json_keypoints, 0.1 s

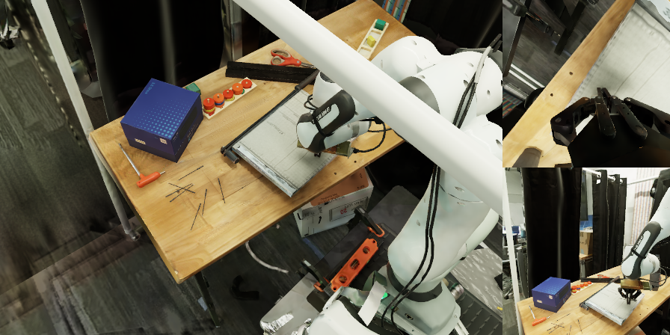R 424 -127 57, 0 0 -100, 83 56 1, 2. Camera -41 552 1234, 40 -36 -84, -67 -74 -1
{"arm": {"points": [423.3, -127.6, 176.9, 414.6, -133.3, 56.8, 433.0, -121.0, 56.9]}}

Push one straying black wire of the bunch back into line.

{"arm": {"points": [415.3, -118.9, 182.9, 408.6, -127.1, 62.9, 421.4, -111.3, 62.8]}}
